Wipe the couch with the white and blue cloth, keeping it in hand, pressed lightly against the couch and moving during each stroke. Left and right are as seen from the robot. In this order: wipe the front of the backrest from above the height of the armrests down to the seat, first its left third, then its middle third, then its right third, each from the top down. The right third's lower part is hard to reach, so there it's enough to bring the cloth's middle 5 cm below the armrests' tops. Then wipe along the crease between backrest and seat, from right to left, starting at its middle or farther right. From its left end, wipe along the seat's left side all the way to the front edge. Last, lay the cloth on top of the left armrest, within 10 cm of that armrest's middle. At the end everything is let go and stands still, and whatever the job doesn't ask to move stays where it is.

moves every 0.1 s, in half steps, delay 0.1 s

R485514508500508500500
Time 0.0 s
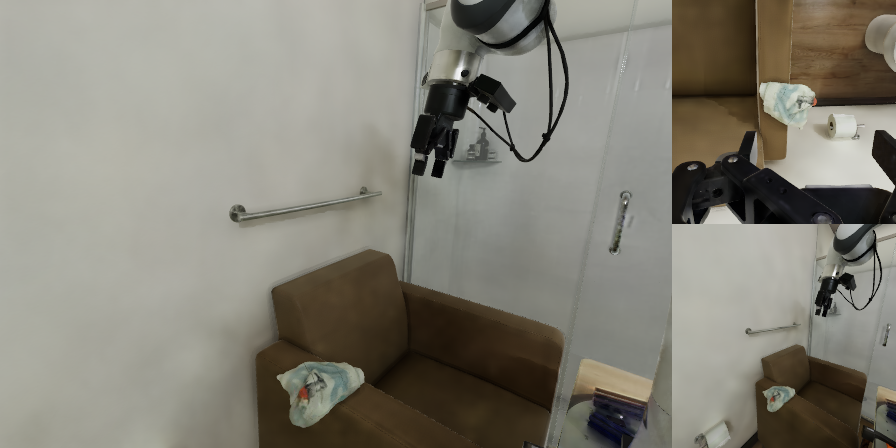C513 R545519416481598498438487422087e631450323

R472528514499516501500
R448554529497530500500
R429574538496540501500
R410598544494552503500
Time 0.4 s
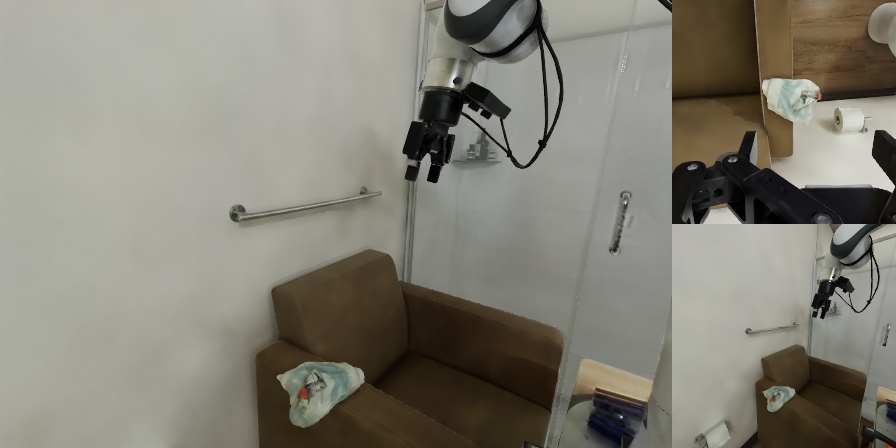C513 R541525419481598500430487429087e627449326

R401616549494562503500
R396638549493570504500
R393652549494578505500
R396666543494584505500
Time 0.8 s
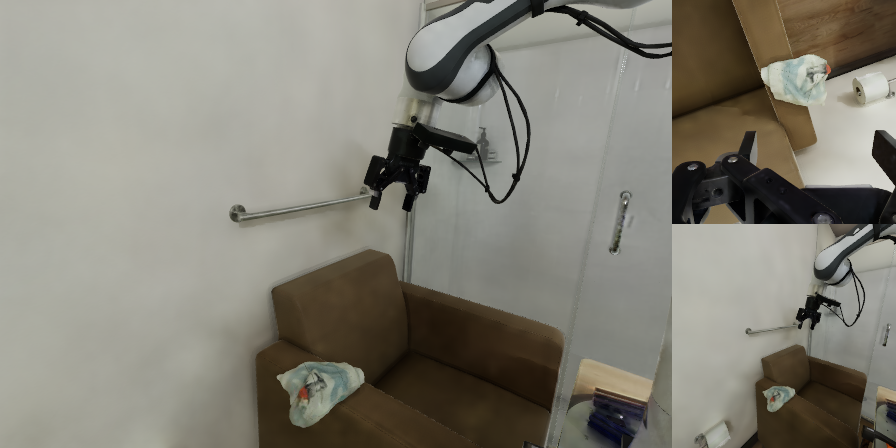C513 R525543425480598505412484456087e614447335

R400676539495588507500
R409686528497590511500
R420690522498592513500
R439692513499590514500
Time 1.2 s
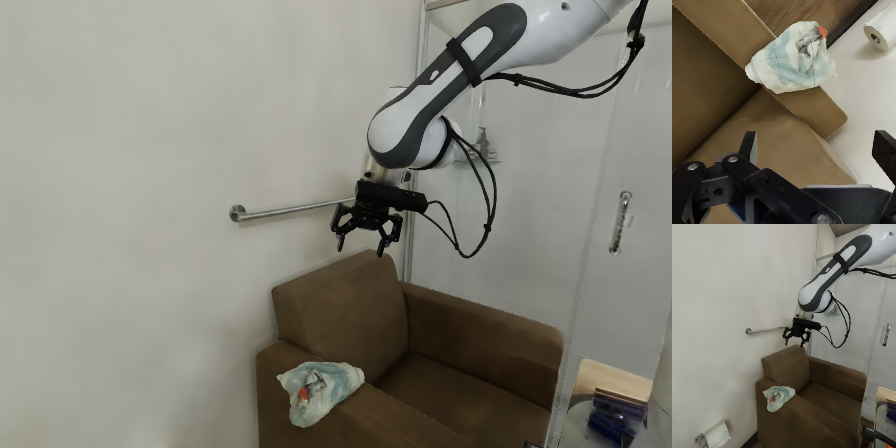C513 R511570429479597514402479500087e597450349

R449690506502588514500
R461680495505584517500
R472672490508582520500
R488658487507576523500
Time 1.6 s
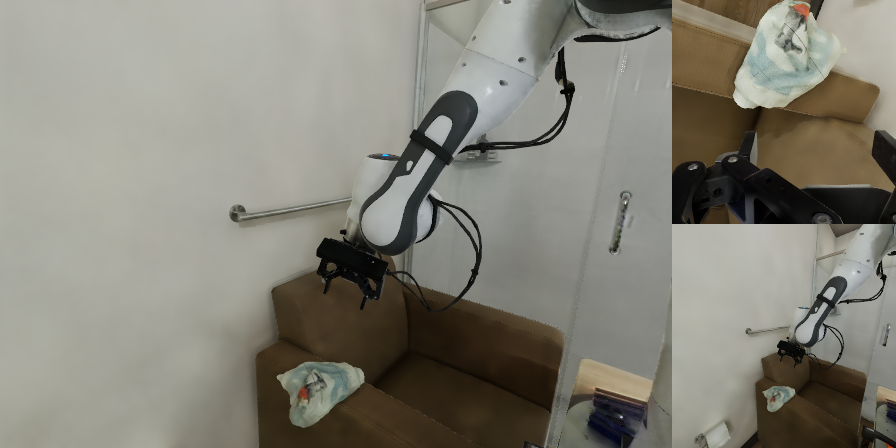C513 R505601428479594526416469545087e575460359

R497646484510570523500
R506626486510562523500
R513610488510558523500
R517590492510550523500
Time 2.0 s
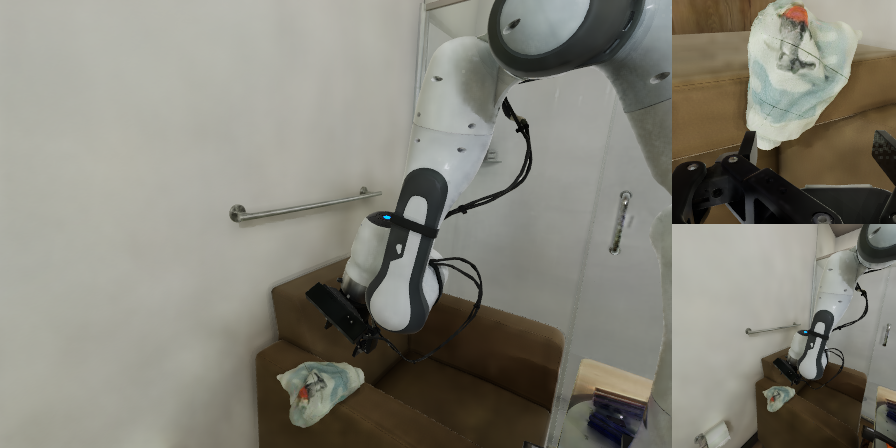C513 R506619424478591535436460565087e558472358

R522574494510544523500
R520556498508534520500
R517542495505528517500
R509524498502518511500
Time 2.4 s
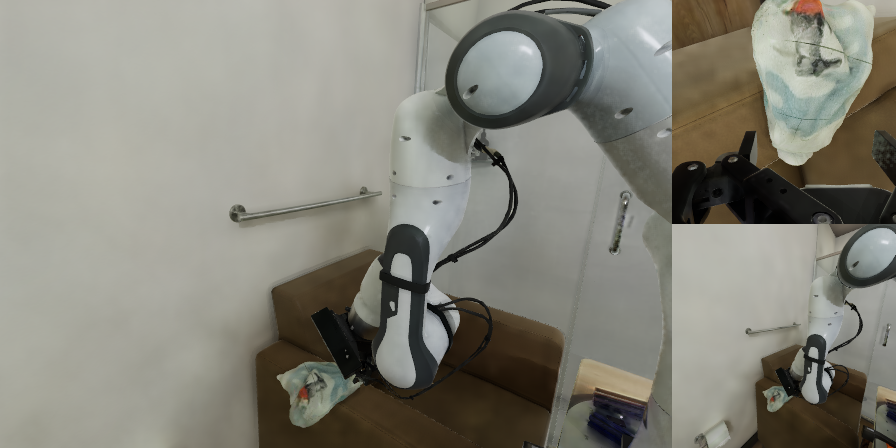C513 R509629422476587543453451574087e548482357

R503510500501512507500
R499500501501508504500
R496496501501506504500
R494496500
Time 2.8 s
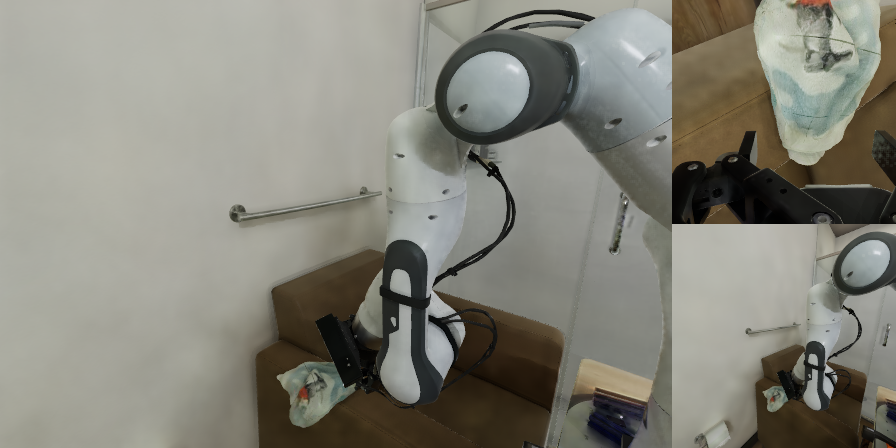C513 R510631422476587544457450575087e546485357

R494498500
R496500498
hold
hold
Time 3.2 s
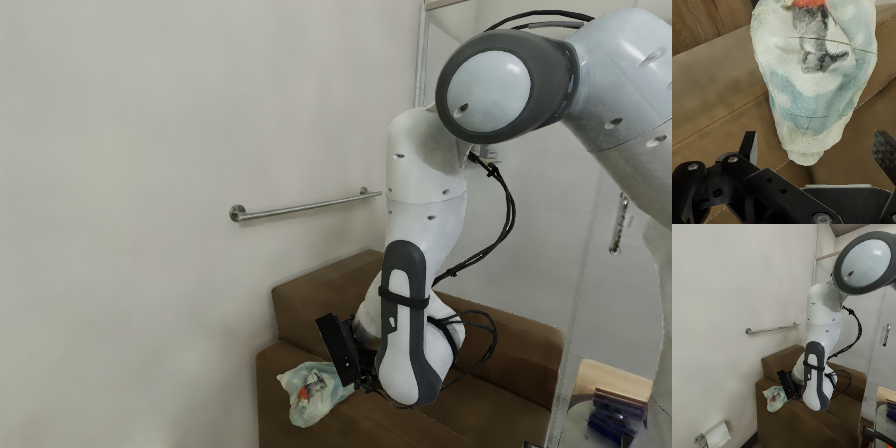C513 R509631422476586544459449576087e546485357

hold
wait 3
R498512507
R494522511
R491544519503498500500
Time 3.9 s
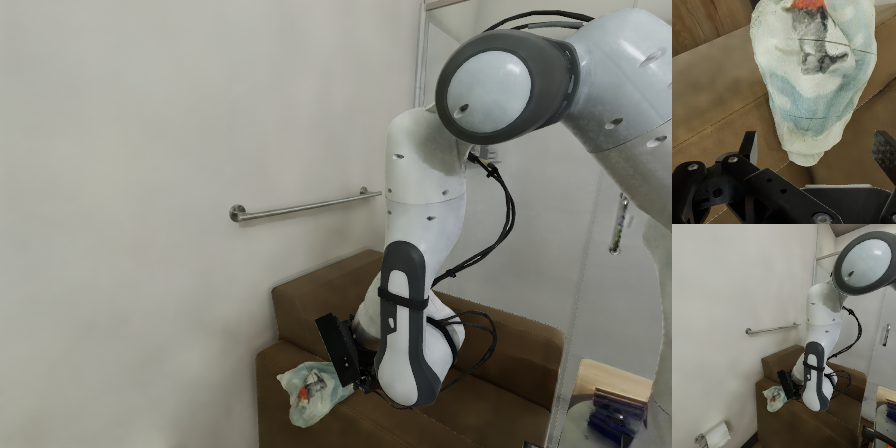C513 R509631422476586545459449576087e545487357

R487562528
R483574532504498502500
R483578535
R482568530503498503500
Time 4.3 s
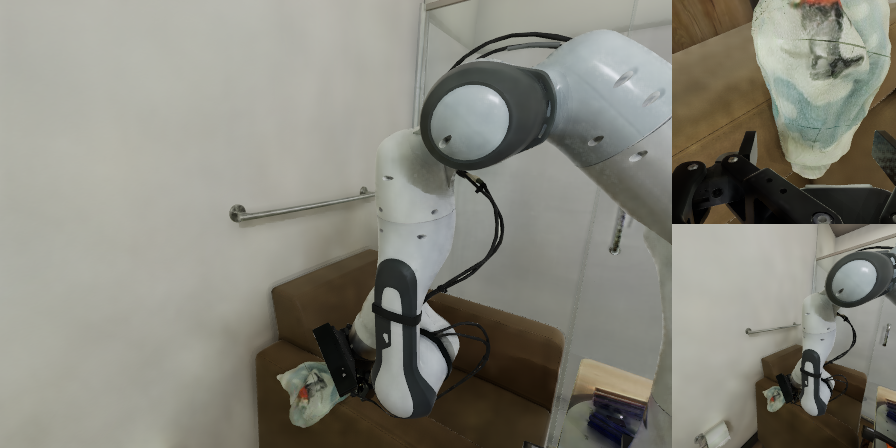C513 R508639425475585546458448574087e542494359

R480556526504498504500
R482542522
R482534519
R484526518
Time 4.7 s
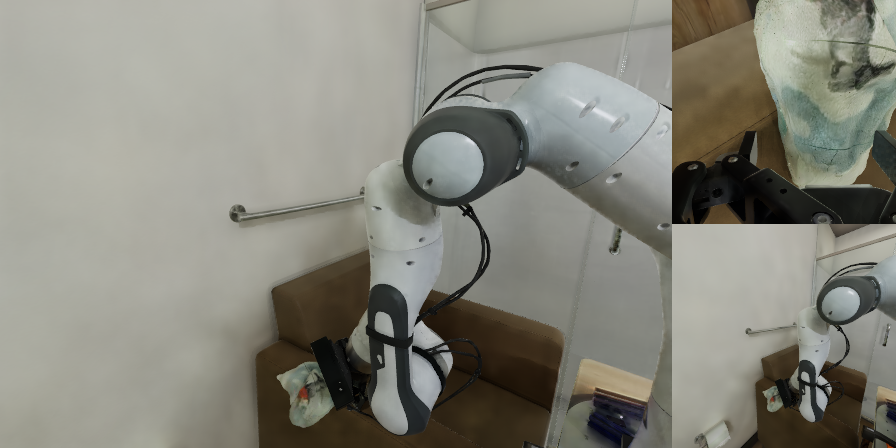C513 R506647427474584547458446573087e539502361

R484520518503500503500e491528502
R481512520e493522501
R480508523
R479506524500500500500
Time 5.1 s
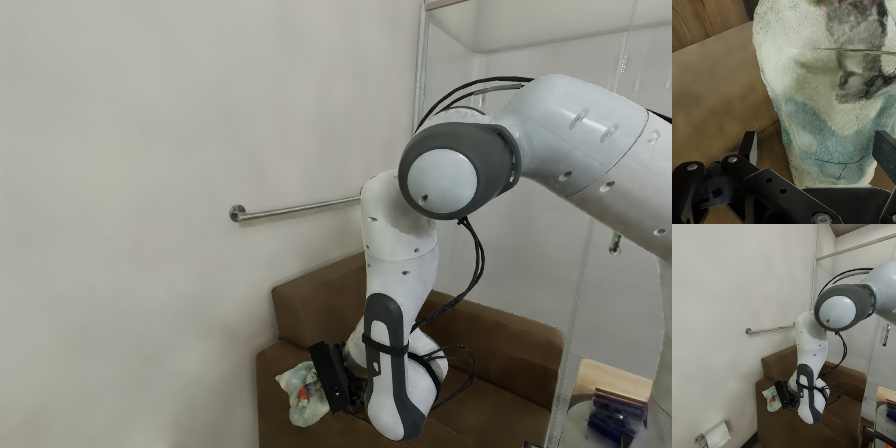C513 R503648429473583548459445573087e538505362

R480508523
R488512519493500495500
R492516515489500491500
R495516513489500491500
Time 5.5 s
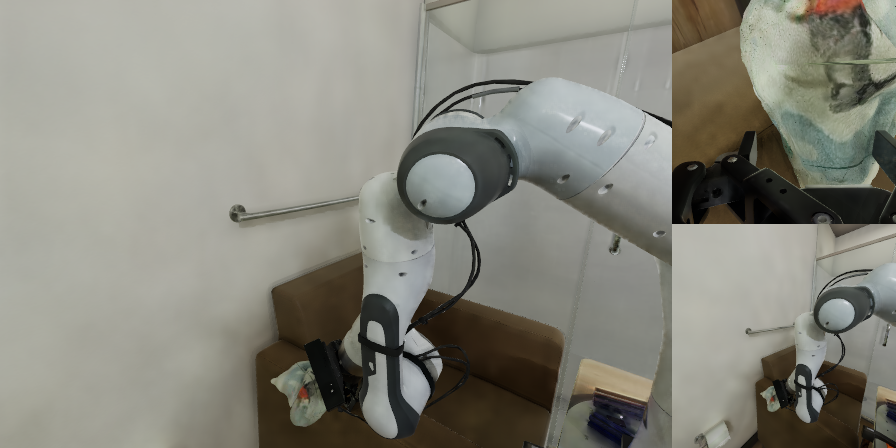C513 R501649430473584548460445573088e538506362

R495514513490498492500
R497514511493498495500
R500512508493496495500
R501512507493496495500
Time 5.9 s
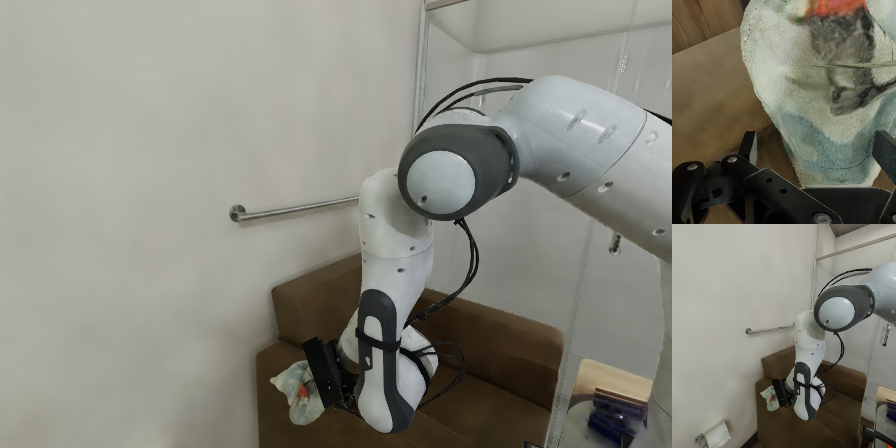C513 R501649431474584547459447574087e539505362

R501514504493498495500
R501512504493498495500
R503512503494500497500
R503512503494500497500
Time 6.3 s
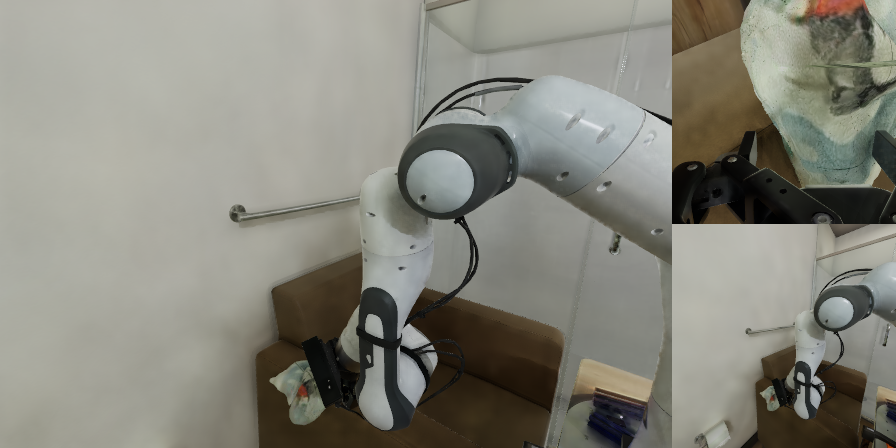C513 R501649431474585546459447574088e539504363

R503512503496500496500
R503512503496500496500
R506510503490500492500
R507508502485502489500
R514508504483504491500
R522506504485506492500
R534508507487510495500
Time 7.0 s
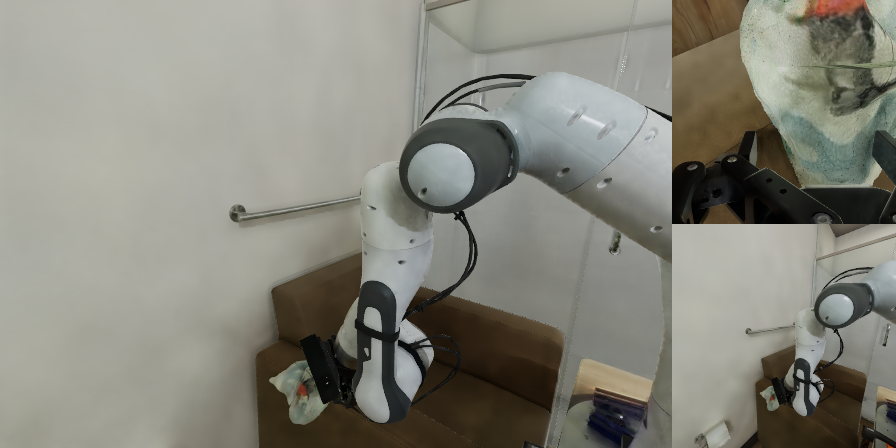C513 R501649433477587543460451577088e540503365

R541508506490512495500
R538504503493510495500
R534502499493508495500
R530492497500506497500
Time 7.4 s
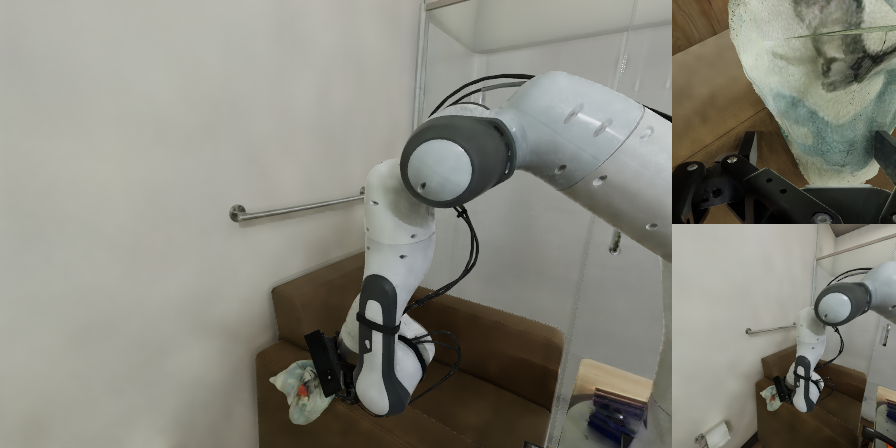C513 R504650435478588543463452580087e541503367

R530484497504504499500
R528476499508504500500
R526468498513502502500
R520470495511502503500
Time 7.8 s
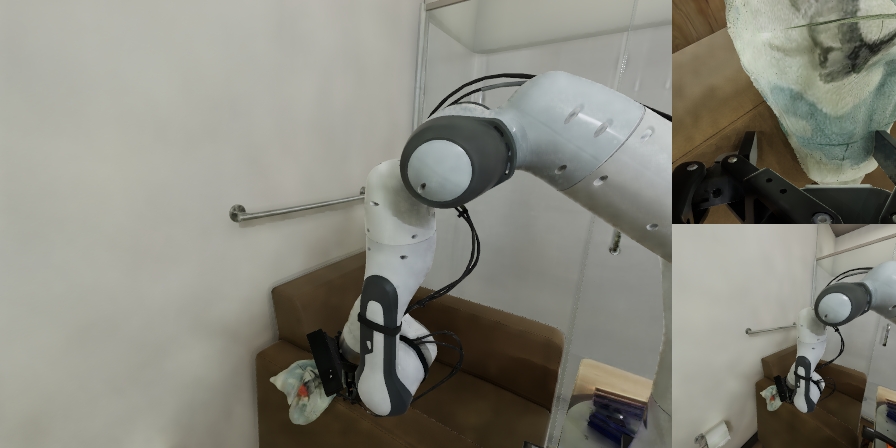C513 R505648435478587545464450579087e541503366

R517476495508502500500
R516482497
R514484501
R514486501
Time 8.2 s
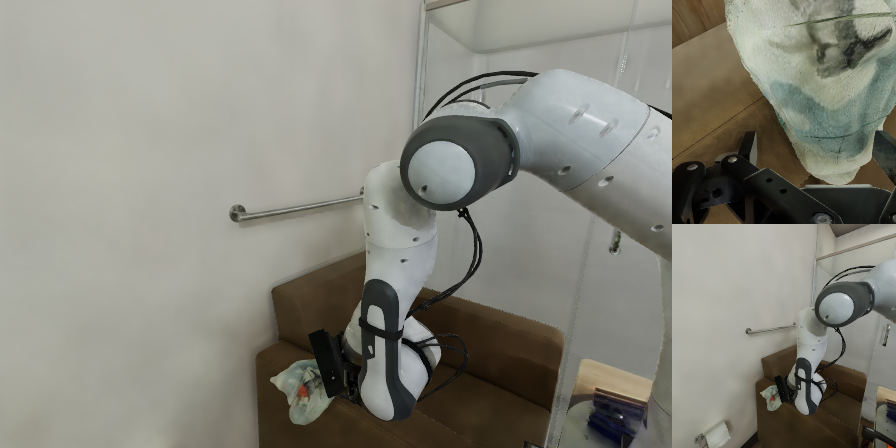C513 R506647435478585547465448578087e540503364

R514486501
R511488498
R507490496
R503492494
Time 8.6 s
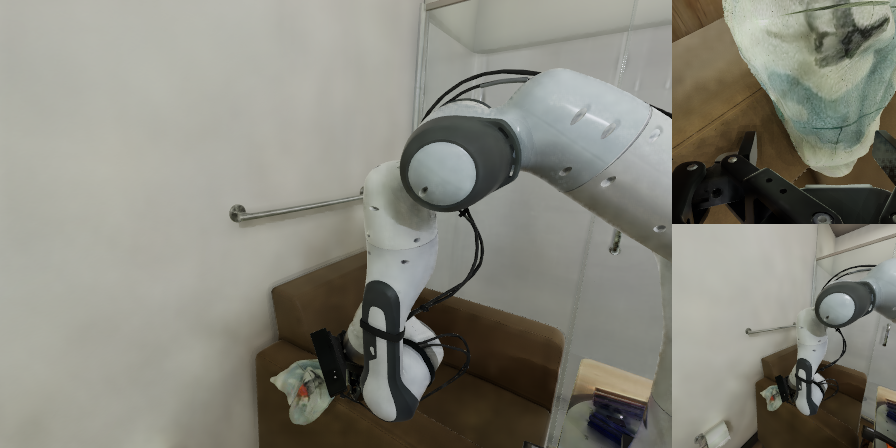C513 R507646435479585549465447577087e540502363

R500492497
R499494499
R500496500
hold
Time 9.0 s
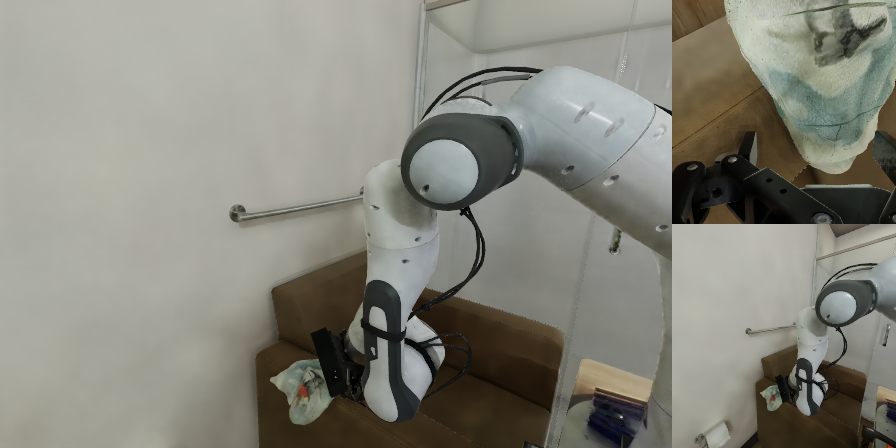C513 R507645434478585549465447577087e540502362

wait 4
R490506498500490500500
R480510496500480500500
R468516494500470500500
R459522497501462501500
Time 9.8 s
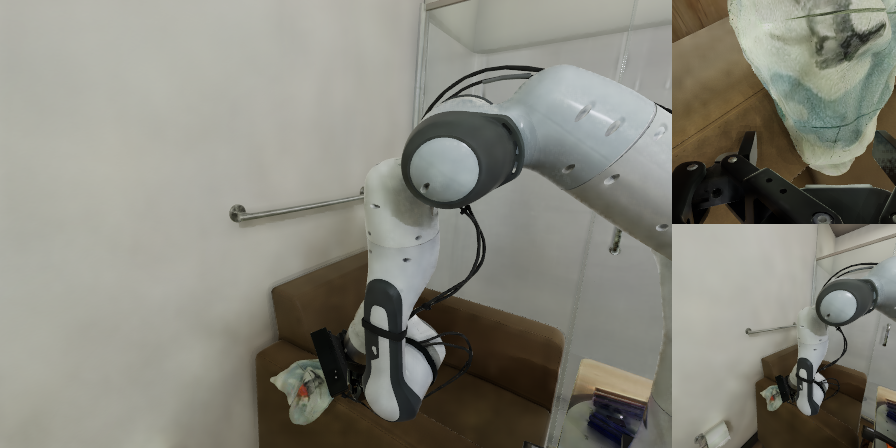C513 R506645433477585547461447575087e540502363

R460526504500468503500
R463530510500474503500
R462528515501480501500
R461526517501482501500
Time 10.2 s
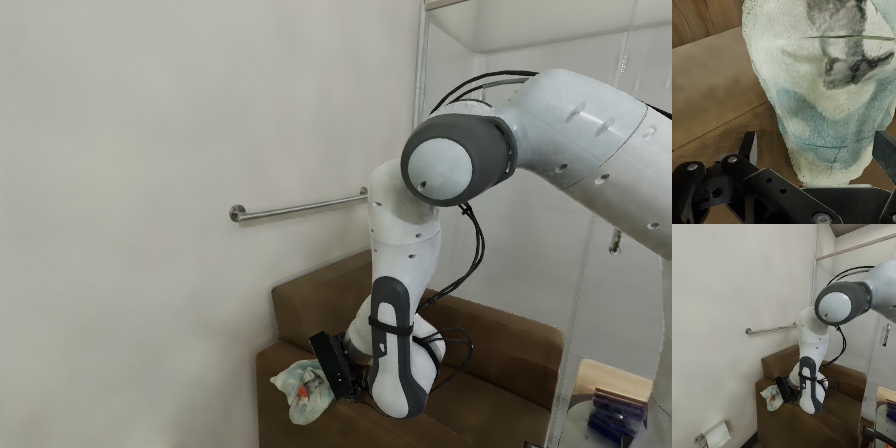C513 R503647434472585544453448571087e541502367

R461524514501484501500
R464522514500486503500
R471526513497488500500
R475528512494490497500
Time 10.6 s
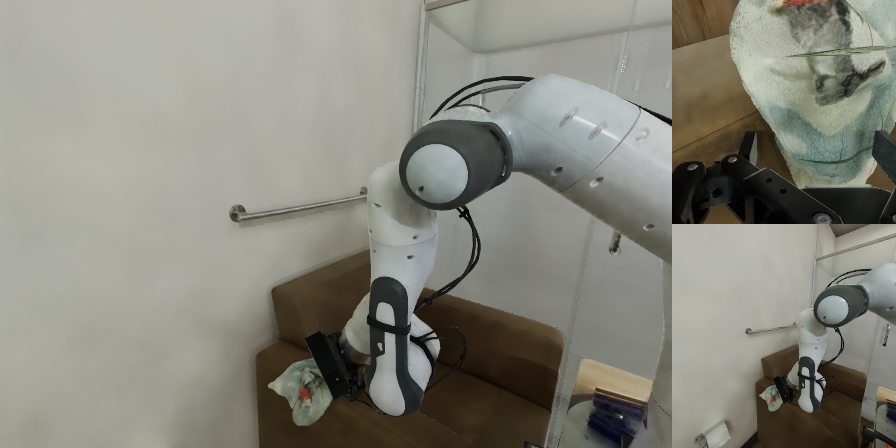C513 R500647435469585543451447569087e542504369

R481526509494492497500
R484524506496492496500
R487522504497494497500
R487522501497494497500
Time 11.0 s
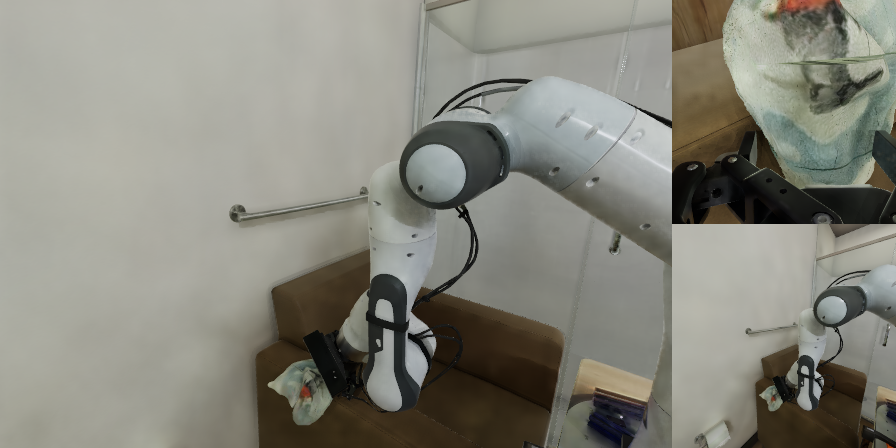C513 R499648436470586542450448569087e542504371

R487520501497494497500
R489518502499494499500
R493514504
R496512501
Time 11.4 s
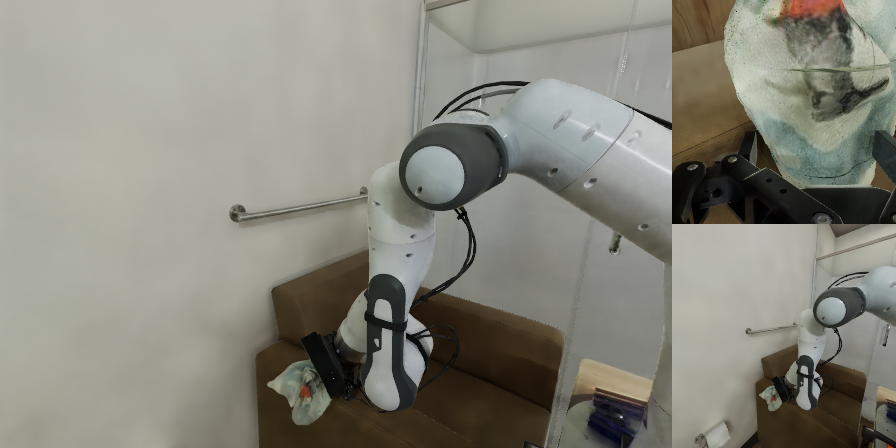C513 R498649436469586541448449568088e543505371

R497510500
R497510500
R499510499
R499510499500500500460
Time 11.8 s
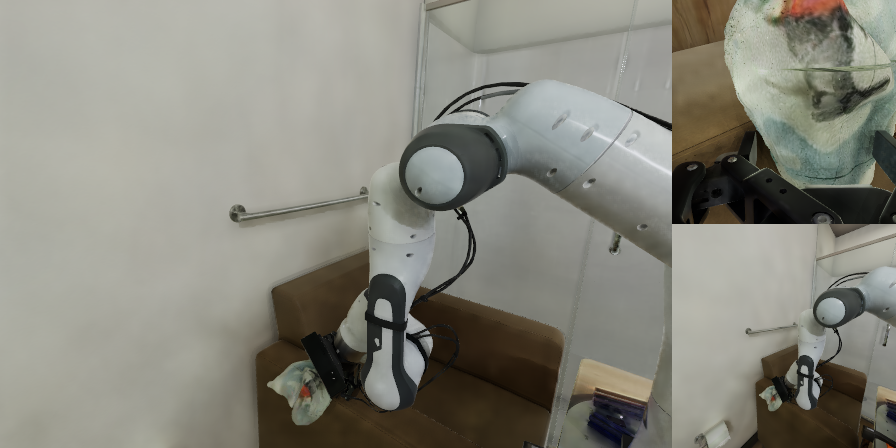C513 R498649436469586540448449568086e543505372

R499510499500500500460
R499512499500500500460
R506516495499500499460
R512520489497500497460
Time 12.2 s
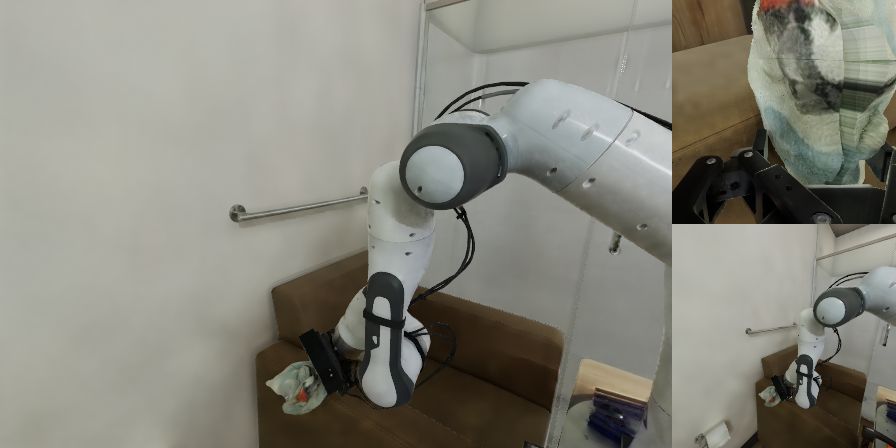C513 R495647438467585542449447568065e543504372

R518526481496500496460
R521530473495498494460
R520530468495498494460
R519530467495498494460
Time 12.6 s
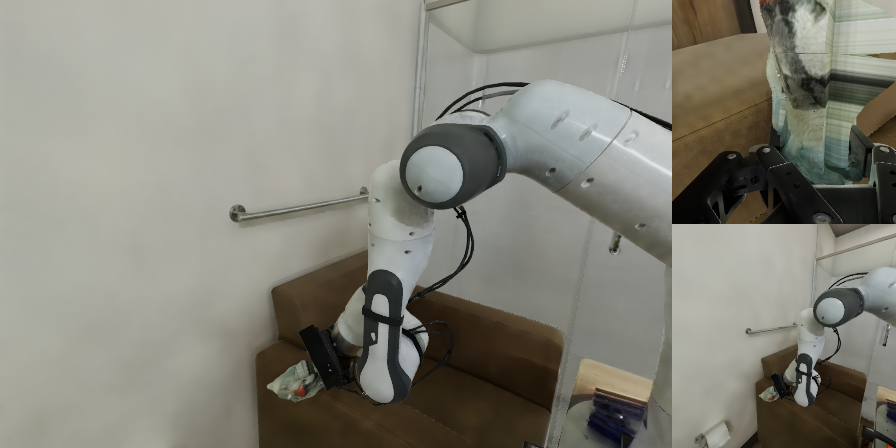C513 R495647440467584542449446568053e543505373

R519530467495498494460
R519530467495498494490
R517532465495498494490
R517532465495498494490
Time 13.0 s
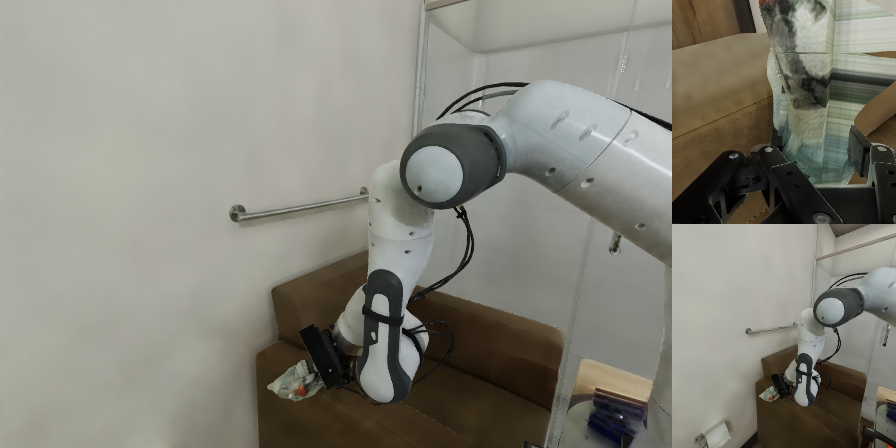C513 R495646441467584542450446568051e544505373

R519532464495498494490
R519526464495498494490
R517522463495498494490
R517518463495498494490
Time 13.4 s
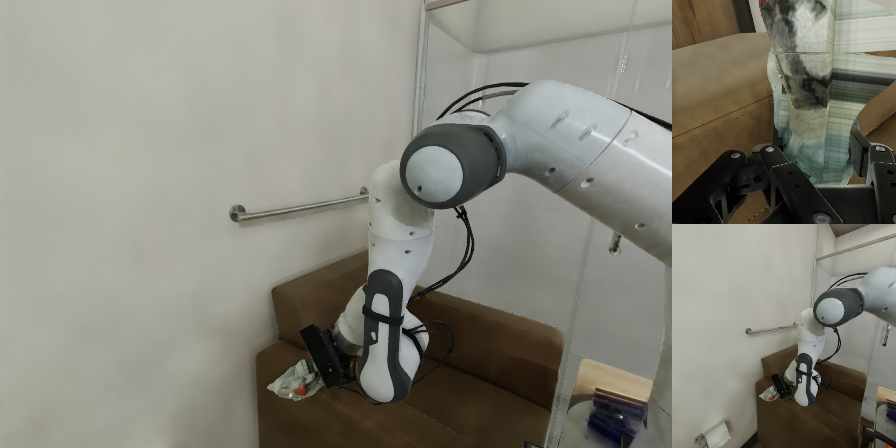C513 R495646441467584543450446568050e544504373

R517512463495498494490
R517508463495498494490
R519502461493498493490
R519492461493498493490
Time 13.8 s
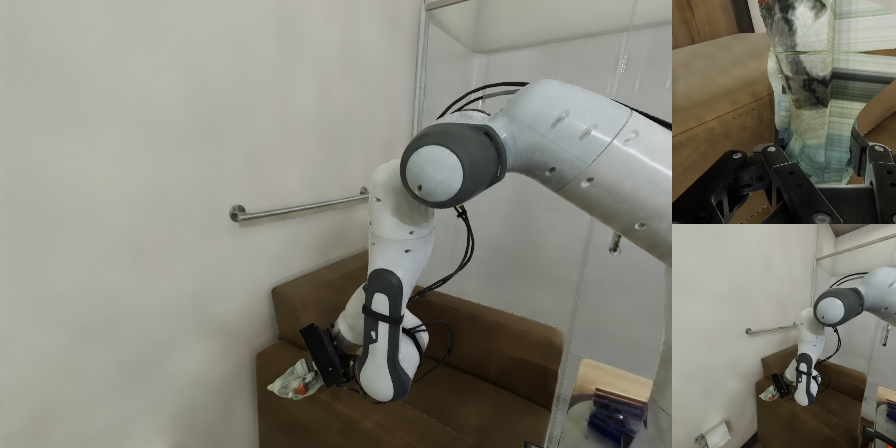C513 R495645441467584543450446568046e544503373

R520482460493498493490
R525466459487492477460
R527450459479488462460
R529426463469480445460
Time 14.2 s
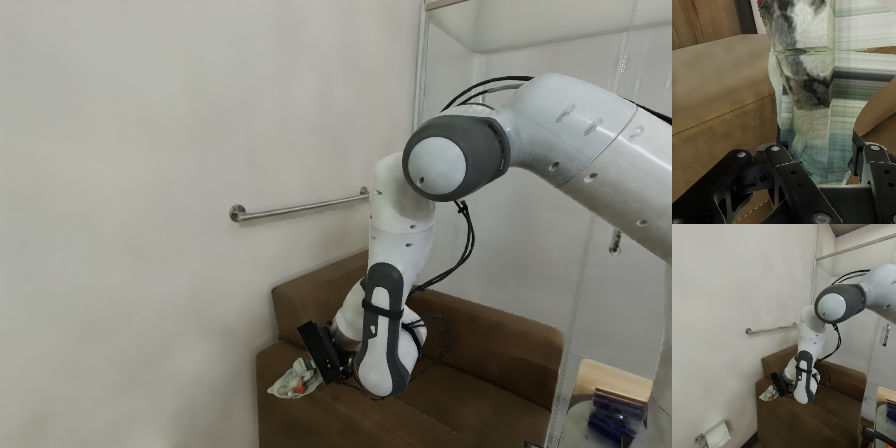C513 R494643440471587539444452568044e546498373

R530430467473482452460
R528416474469478447490
R528438477476482462460
R521448484475468463460
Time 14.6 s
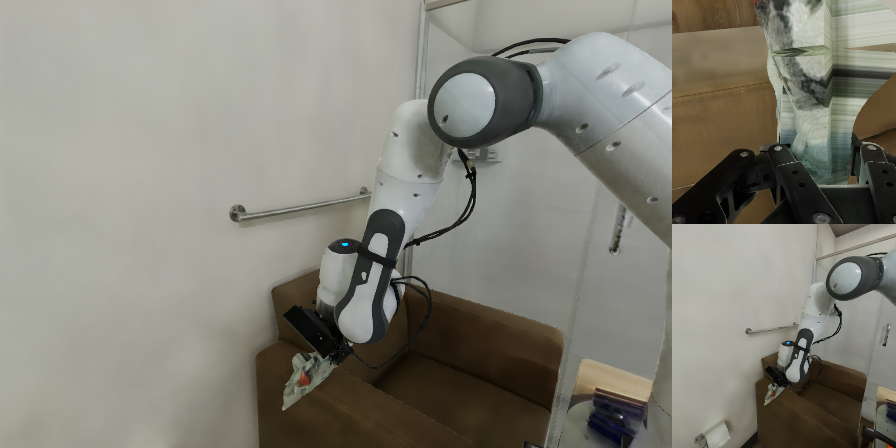C513 R497633437494597522426481565041e555485375

R516456491474454462460
R518462508467430460460
R517462525461412463490
R521468543456394472490
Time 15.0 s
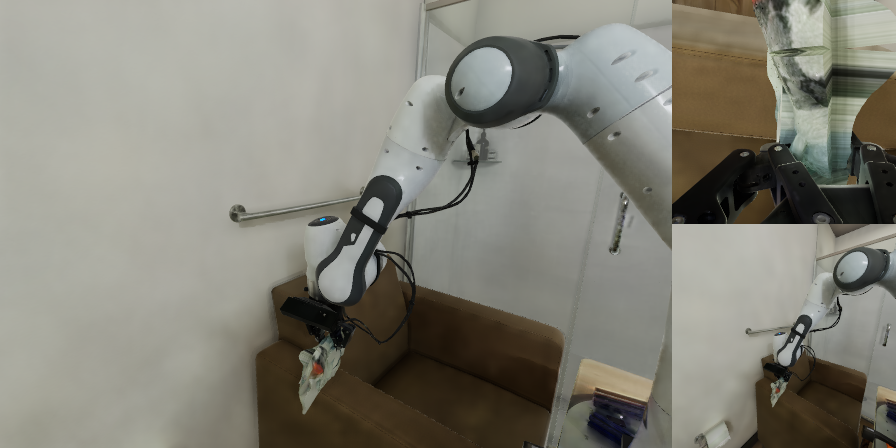C513 R501626439510599506406507534041e562483381

R520478555453388481490
R512496540461414490490
R508506544460410498490
R505510541457402504490e507568556
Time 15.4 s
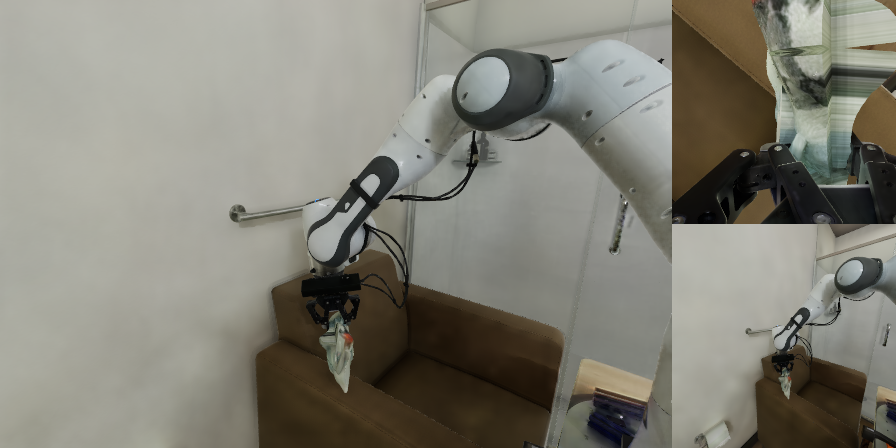C513 R505622447516598493402515489040e568486389

R500510530464420505490e502558541
R498510537465416512490
R497510538462410521490
R495510545468400540490
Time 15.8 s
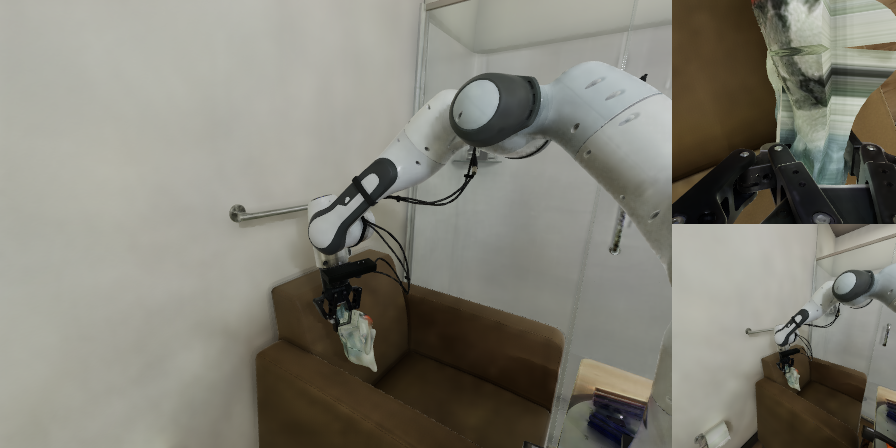C513 R508622456516597482421502438040e574493398

R497514554475398558490
R501518558490396579490
R496522555501406591490
R491518532506430578490
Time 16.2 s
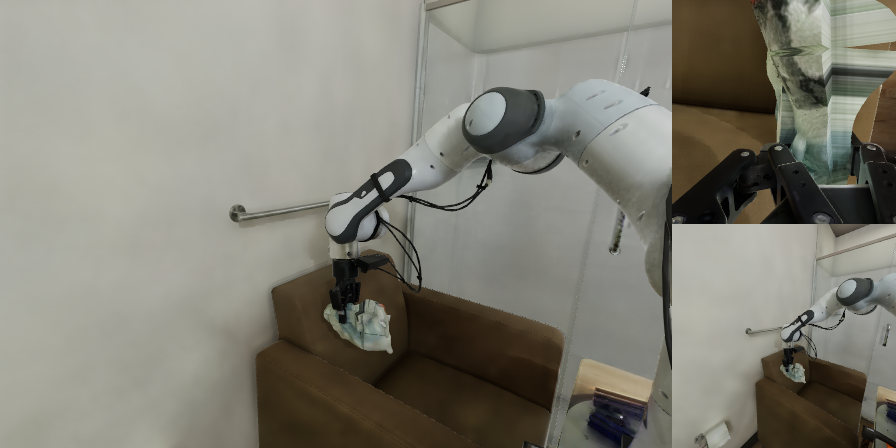C513 R511623467495598479461478410040e585497405

R489518524520434585490
R478518515528436588490
R474514502528448572490e603538528
R477514505536454570490e608554524
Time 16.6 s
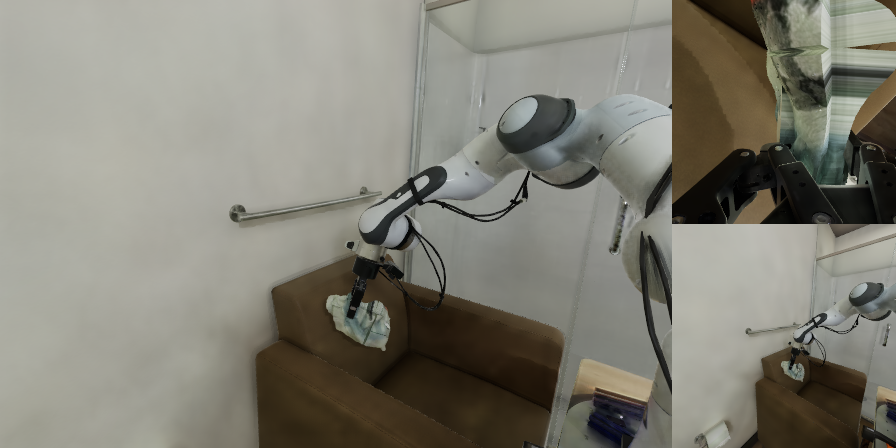C513 R514625476462591482502482402040e605503412

R473514509545456570490
R463512504555464558490
R460514501560476545490
R458516495578490518490
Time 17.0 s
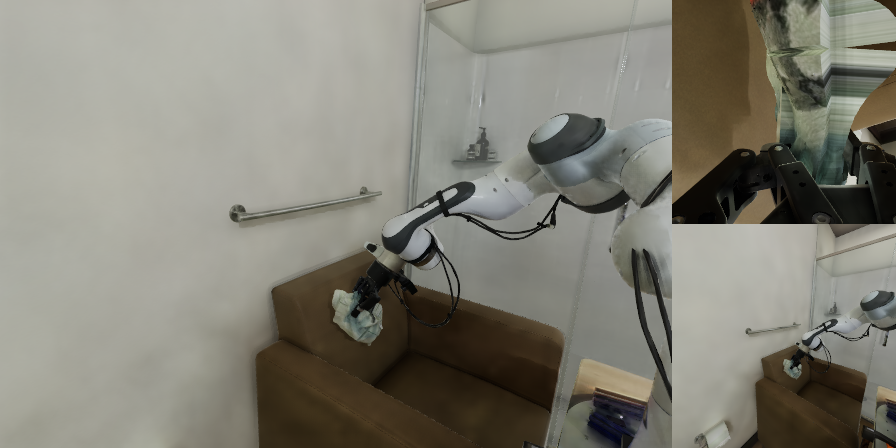C513 R514626484438578500522517404040e618511415

R454516485587500497490
R458508471570502491490
R468502467559502482490
R483488478555506477490
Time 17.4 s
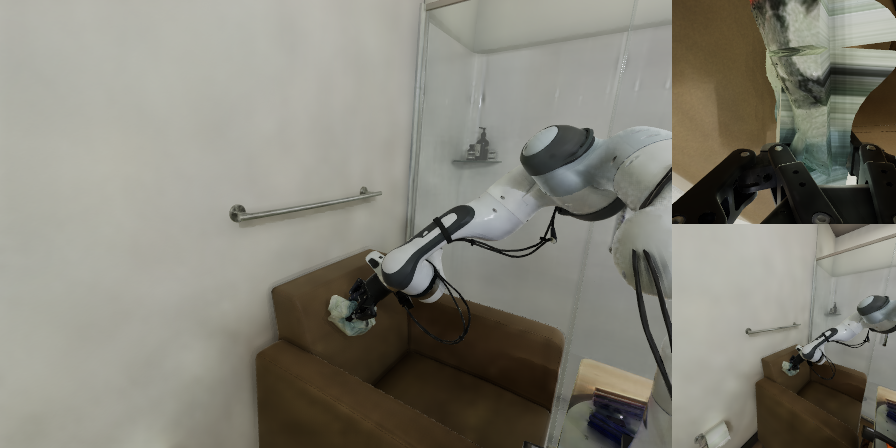C513 R508630484438574526520547414040e612513415

R499482487539506481490
R501478489523506487490
R505476490509506492490
R513482491503506494490
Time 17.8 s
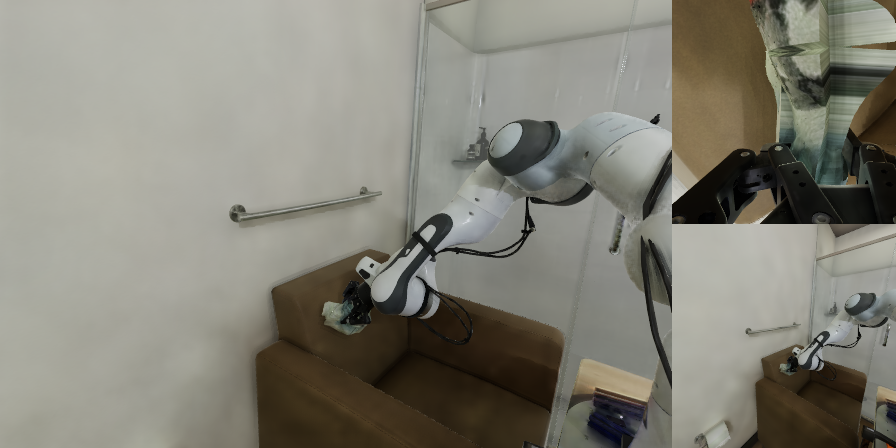C513 R506629484443573538524559423040e599509414

R515488487500506497490
R509494481500506497490
R504494480
R499496482
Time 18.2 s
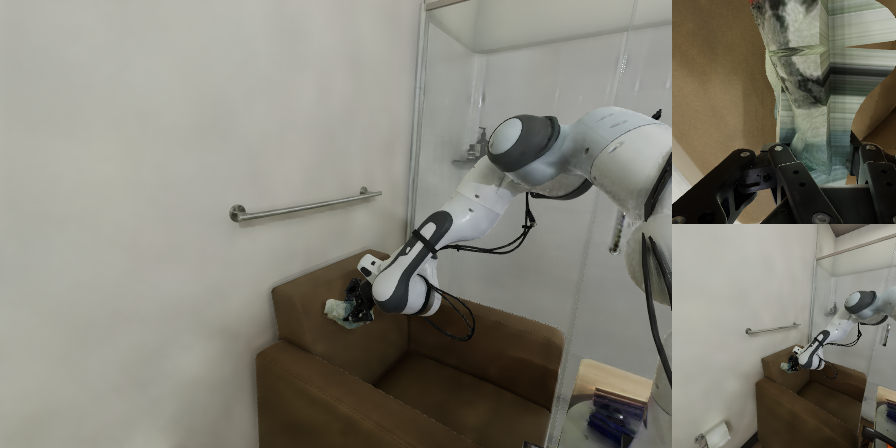C513 R509628484444573540523560423040e598507413

R496498487
R499498496
hold
R503504503
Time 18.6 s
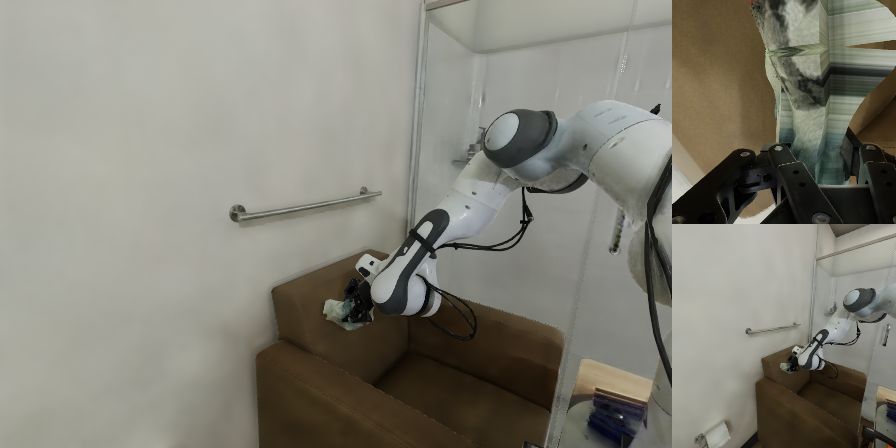C513 R508627482445573540523560423040e596505412

R501504501
R499504501
hold
hold
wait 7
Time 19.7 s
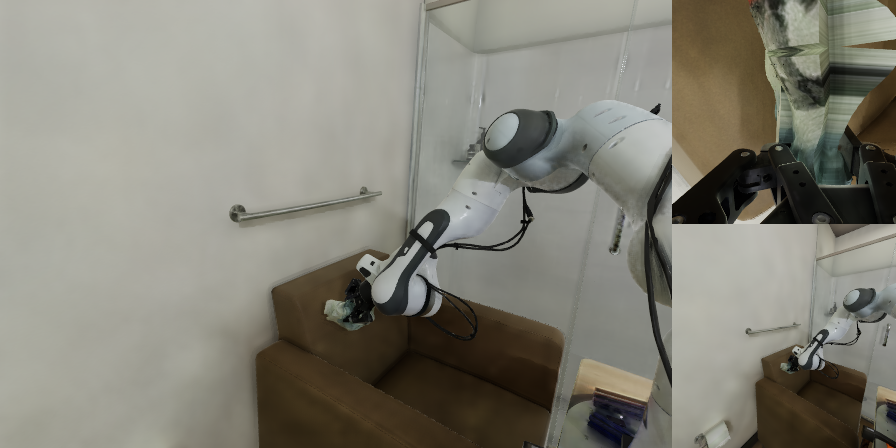C513 R508627482445573540523559423040e596505412

hold
R497500503
R497500503
hold
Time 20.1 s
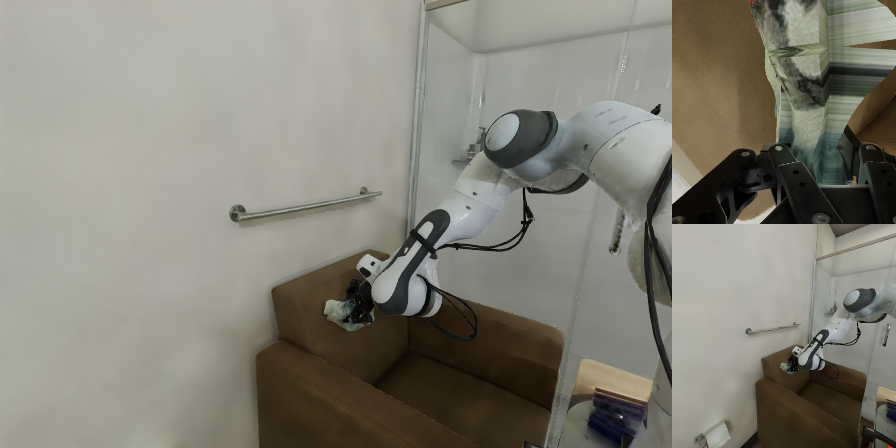C513 R508627482445573540522559423040e596505412

hold
hold
hold
hold
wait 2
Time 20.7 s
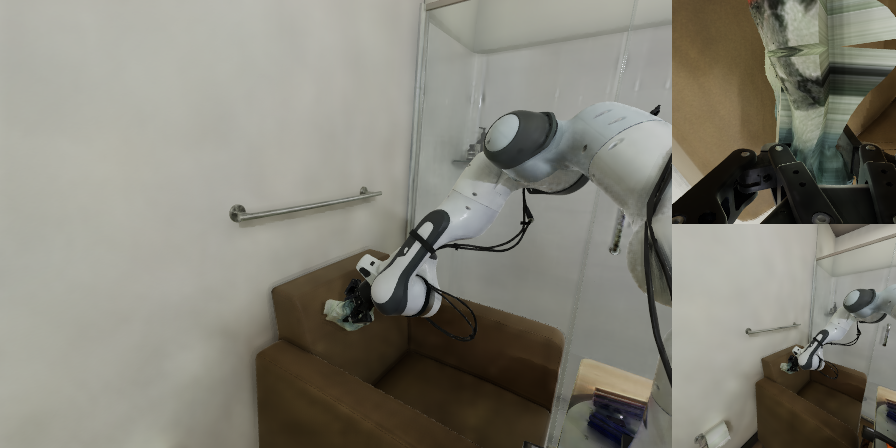C513 R508627482445573540522559423040e596505412

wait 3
R494504508501500501490
R487510515503500503490
R479524524507500505490
R472534531508502506490
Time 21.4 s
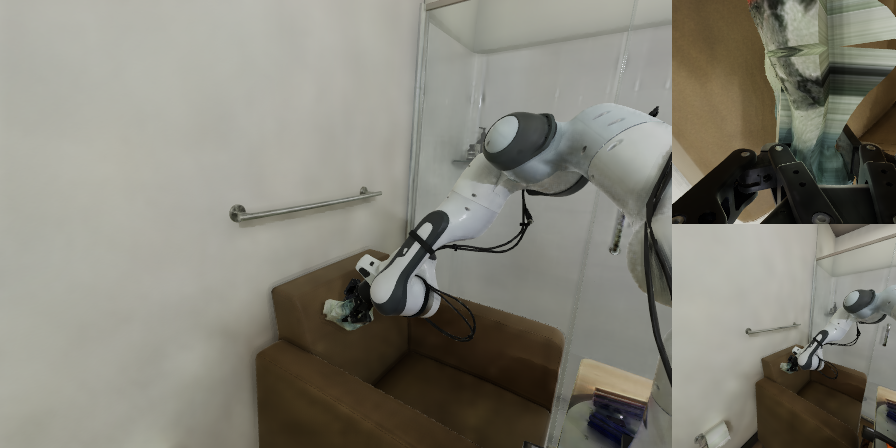C513 R507629484444572541522560423040e596508413

R479546524506502503490
R485552516501502499490
R494564514495500488490
R502574514488500481490
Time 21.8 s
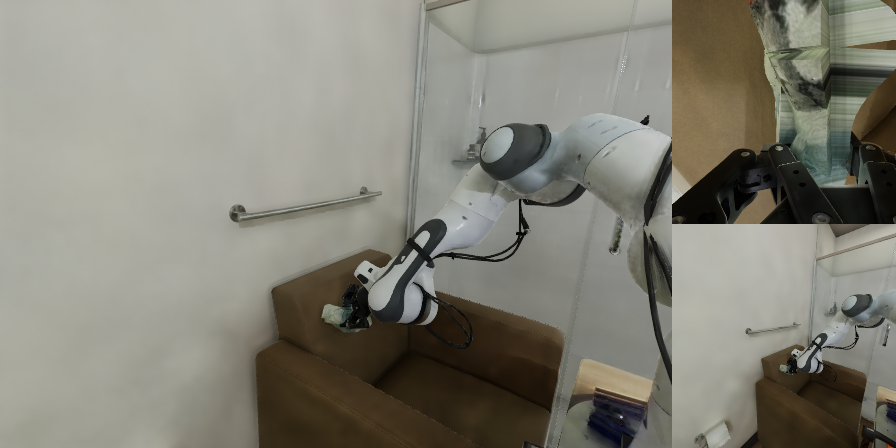C513 R506635481445574538524558422040e594512413

R510586518479502471490
R519592518472506463490
R524600511471506465490
R522604504470508467490
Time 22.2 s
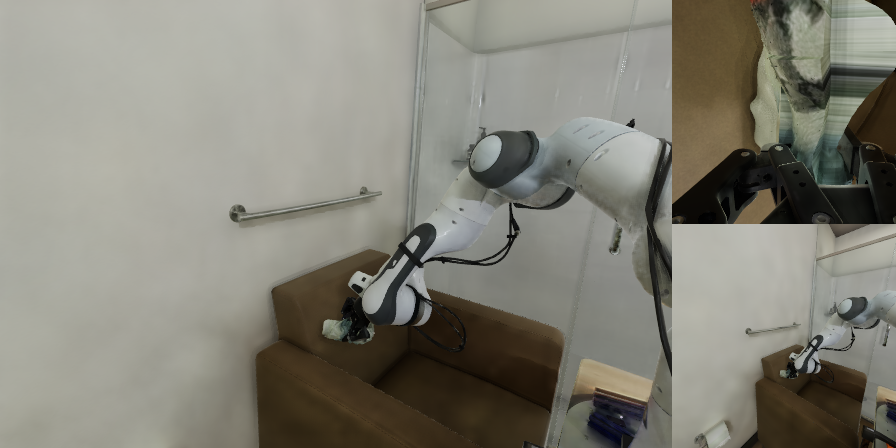C513 R509649481458586527534543416040e588515412

R524620494477508478490
R527640489482510484490
R526658487486510491490
R525666488489510494490
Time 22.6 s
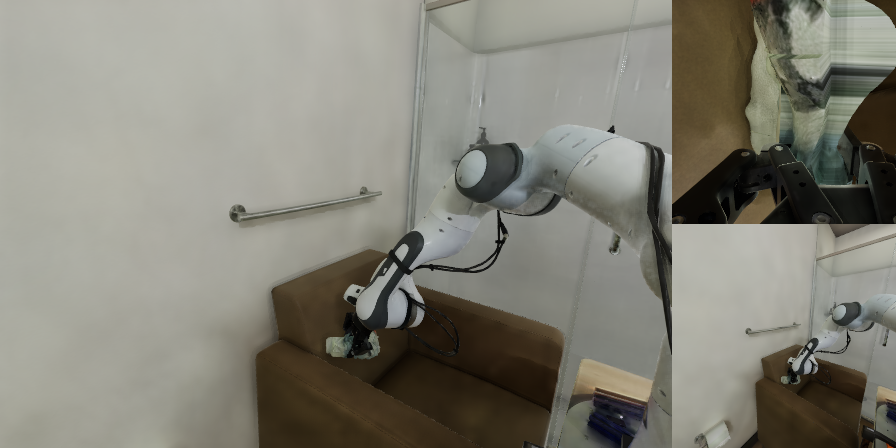C513 R513663478465591520536533413040e584522412

R514658495492508497490
R507648505494506497490
R499630511
R494616517499502499490
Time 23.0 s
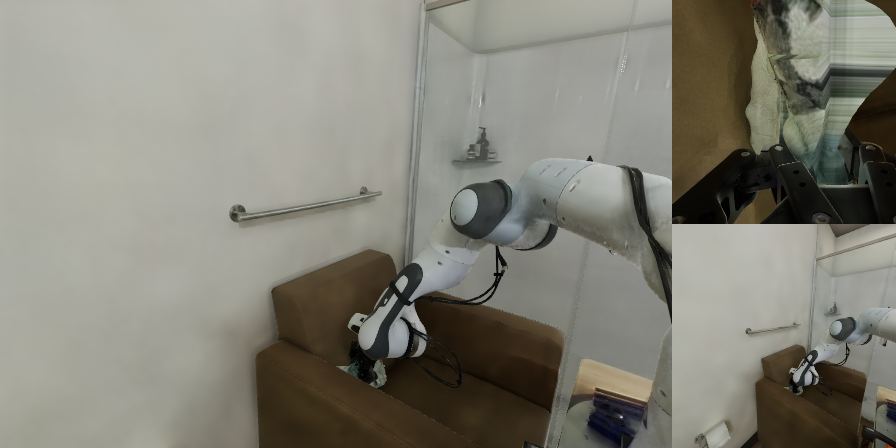C513 R517685475467593516534528410040e584539411

R496582514
R499552511
R520508504506500500490
R538476495507498502490
